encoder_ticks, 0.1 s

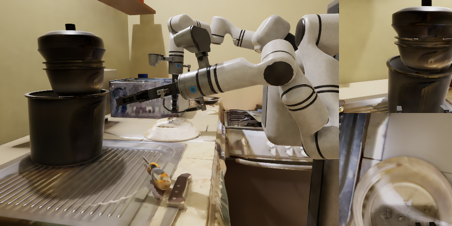R joints 95 76 -138 -53 -77 -92 217, 399 -75 89, 2 7 -100, 20 -98 -7, 16. L joints -1 -108 43 121 107 75 -152, 430 327 182, 94 -25 -25, -25 -97 1, 62. Camera 213 907 262, 20 -96 -18, -98 -20 -1
3133,2916,477,1450,1174,1000,4517,16,2036,820,2535,3428,3268,2896,320,62

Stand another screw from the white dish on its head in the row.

3177,2964,461,1548,1168,971,4493,16,2036,820,2535,3428,3268,2896,320,62
